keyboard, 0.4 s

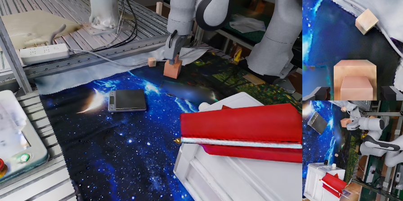R 120 372 691, 1 100 0, 38 0 92, 60. Camera 453, 4 66 75, 100 -6 0

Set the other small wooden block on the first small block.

> r30 q1 z2
